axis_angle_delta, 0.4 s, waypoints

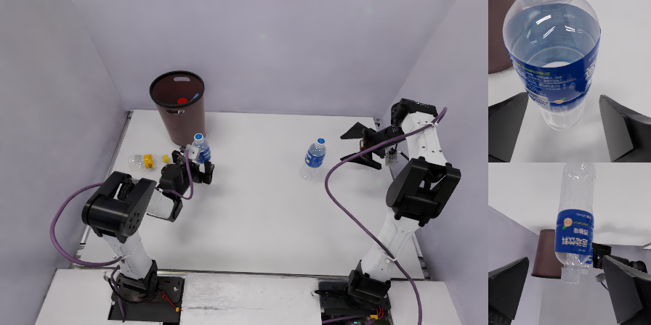R 425 -309 185, 17 48 -86, -98 15 -11, 86. L 416 190 90, 93 -33 -15, -34 -94 1, 86. Camera -125 29 874, 57 0 -82, 3 -100 1

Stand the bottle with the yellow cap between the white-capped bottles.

right position: 0.0 0.0 0.0; rotation: 0.77 -0.64 0.00 0.1; gripper: 8.5
left position: 0.2 0.2 2.8; rotation: -0.19 -0.98 0.10 5.6; gripper: 8.6
